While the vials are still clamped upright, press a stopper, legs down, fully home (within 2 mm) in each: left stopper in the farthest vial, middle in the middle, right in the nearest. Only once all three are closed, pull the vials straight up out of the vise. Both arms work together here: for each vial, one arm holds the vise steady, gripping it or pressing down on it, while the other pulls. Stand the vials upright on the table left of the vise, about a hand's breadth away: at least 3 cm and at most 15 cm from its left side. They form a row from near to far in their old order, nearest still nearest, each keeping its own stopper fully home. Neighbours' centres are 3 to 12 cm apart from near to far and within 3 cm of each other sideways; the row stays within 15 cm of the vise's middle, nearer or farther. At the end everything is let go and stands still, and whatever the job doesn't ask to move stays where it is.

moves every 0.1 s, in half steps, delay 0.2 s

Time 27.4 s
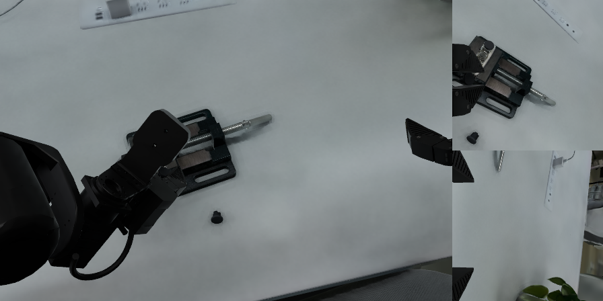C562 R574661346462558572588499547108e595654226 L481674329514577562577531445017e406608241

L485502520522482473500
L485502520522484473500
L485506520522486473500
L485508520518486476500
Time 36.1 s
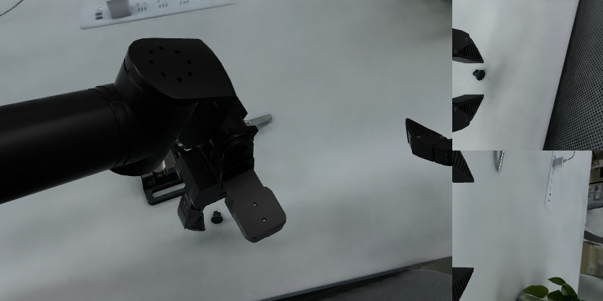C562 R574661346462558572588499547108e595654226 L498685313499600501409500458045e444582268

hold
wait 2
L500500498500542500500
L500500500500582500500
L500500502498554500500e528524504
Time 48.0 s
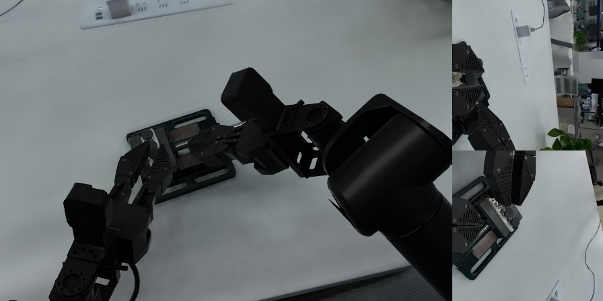C562 R490681340431567527536500593000e586646258 L476675337521531593597501478017e444659193

L502514502
L502510500e487496504
L502504500e488496502
hold
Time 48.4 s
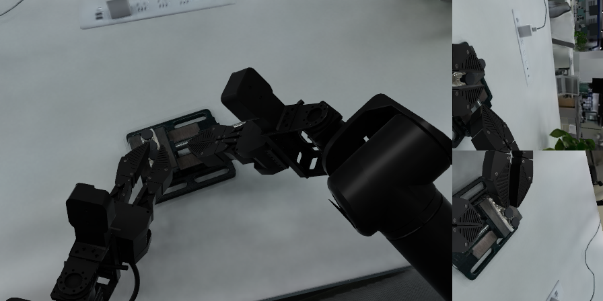C562 R490681340431567527536500593000e586646258 L476677337521531593597501478017e442658193

hold
hold
R500504500 L502498500500500500514
R498508500 L502494500500500500509
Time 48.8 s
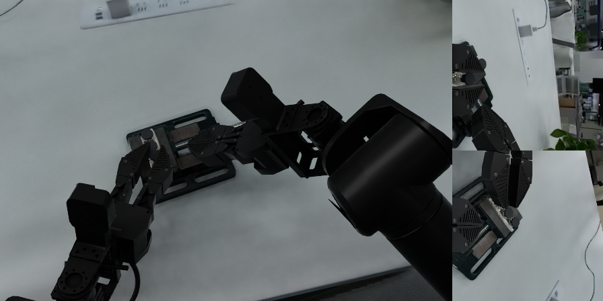C562 R490681340431567527536500593000e586646258 L476678337521531593597501477017e441658194

R498514500 L500482498500500500506
R496518497 L498468498
R496518497 L496472499e479494503
R495516495 L496482501e479494503
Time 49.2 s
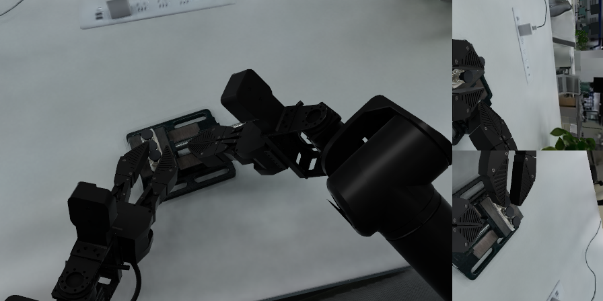C562 R490683340431567527536499593000e586646257 L477676337522532592597501477026e440658194

R496512497 L498496500502500502482
R496510497 L500500498502500500482
R498508498 L500510500500500500487
R498508498e510498501 L498522498
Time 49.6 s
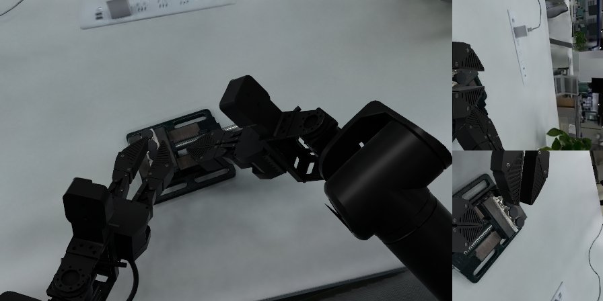C562 R489685340431567527536500593000e586646257 L476673337521531593597501477016e438657194

R498508498e510496501 L500524498
R502508498 L500524498
R502508498 L503520496
R502508498 L503514496
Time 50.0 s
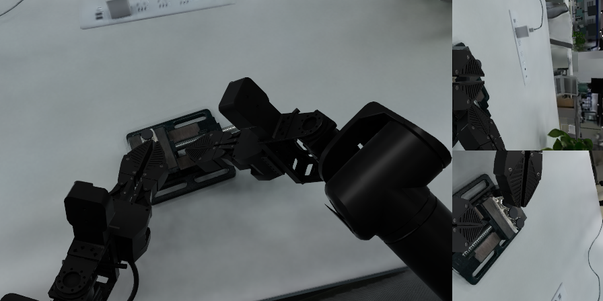C562 R489686340431567527536500593000e587646257 L476675337521530593597502478006e438657194

R502508498 L503506496e488496502
R502508498 L500498498e486496502
R502508498 L497486504494494501505
R502506498 L497480508488488500505
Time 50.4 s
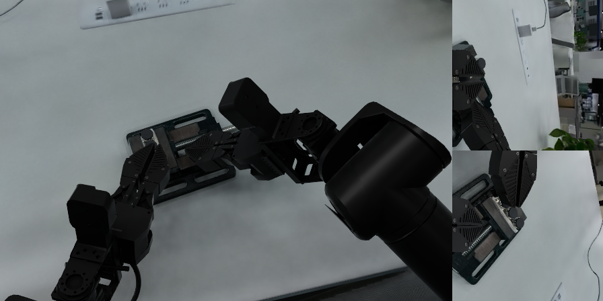C562 R488686340431567527536499593000e587646257 L476677337521531593597501477006e438657195

R502506498 L496474516482482497512
R502506498 L491474523478476497509
R502506498 L490474527478474497514
R502506498 L490478527478474499510e542498571
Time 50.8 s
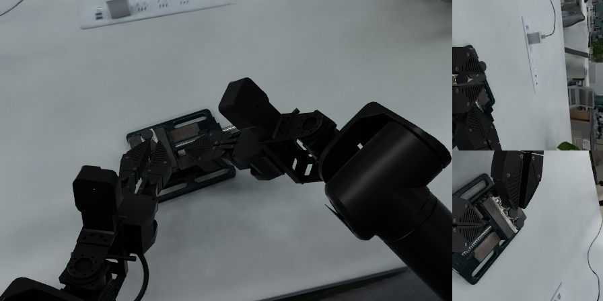C562 R488686340431566527536499593000e587646257 L475676338512543590599499488014e441658200

R502506498e510496503 L488484527480474499515e539492575
R502506498e510496503 L488488527482476499511
R504506499 L495494518488484498507
R504506499 L494496515490486499508e516488539
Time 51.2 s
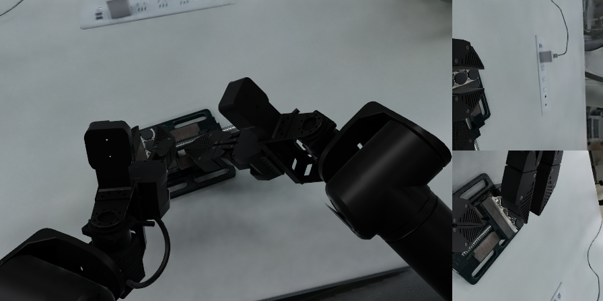C562 R488686340431566528537499593000e587645257 L473673342497555583600498505027e450658211

R502506498 L490502513486484500506e516486543
R502506498 L489498517486482500500
R504506499 L496496514492488499500
R504506499 L492500513492488501500
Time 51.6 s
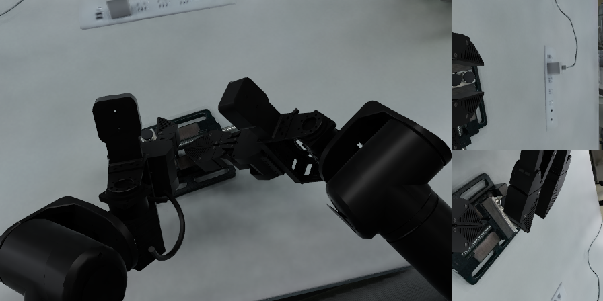C562 R488686340431566528536499593000e588645258 L472673346487564576598499518038e457655221

R502506498 L494502511490486500500e486482538
R502506498 L497498510494492501500
R504506499 L495500505
R504506499
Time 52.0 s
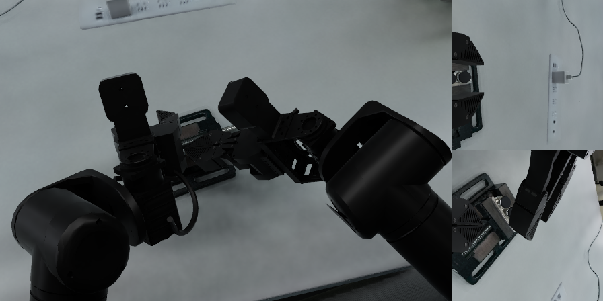C562 R488686340431566528536499593000e588645258 L472673348481569570596500527039e457653228

R504506499
R504506499
R502506498
R504506499
R504506499
R504506499
R502506498
R502506498
R504506499
R504506499
R504508499 L500516500500500500489
R502508498 L498532502500500500489
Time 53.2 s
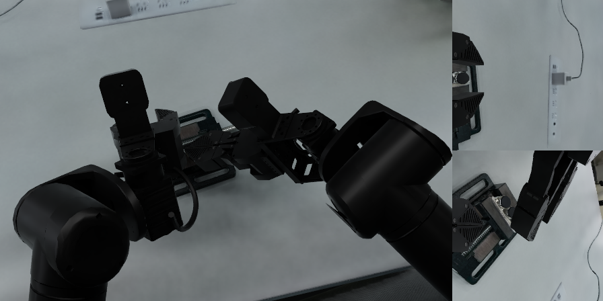C562 R488686340431566527536499593000e588645258 L471673348480569569596501527039e456652229

R505508497 L500542498498500500492
R505508497 L503540496e463500492
R505508497 L503526496e456496499
R505508497 L496514499
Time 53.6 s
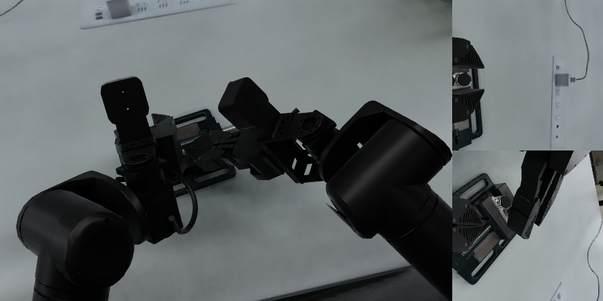C562 R488686340430566528536499593000e588645258 L471678349480569569596500528029e454652228

R505508497 L504502501502502500471
R505508497 L502500500500500500471
R505508497 L500500500500500500480
R505508497 L500502498500500500483e492498501
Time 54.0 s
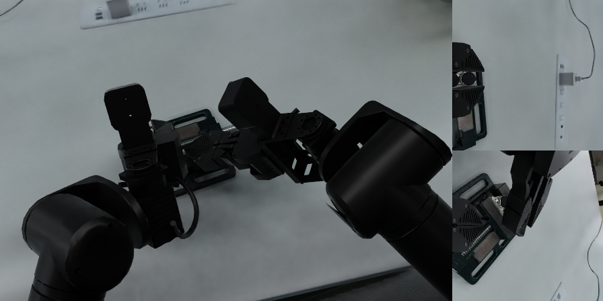C562 R488686340430566528536499593000e588645258 L471681348480569569596500528019e449652228

R505508497 L500502498500500500483
R505508497 L500500498500500500483
R505508497 L500498498
R505508497 L500496500
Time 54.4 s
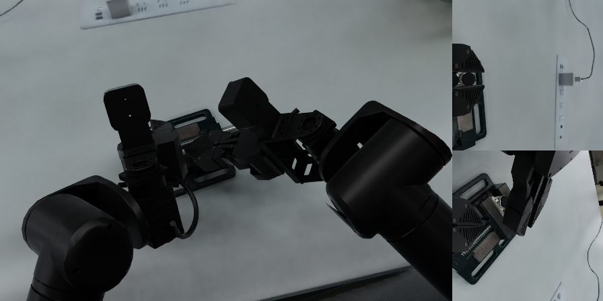C562 R488686340430566528536499593000e588645258 L471681348480569569596500528018e449652228

R504508499 L500492500
R504508499 L500486500e468488511
R505508497 L502478500e461484516
R505508497 L502474502
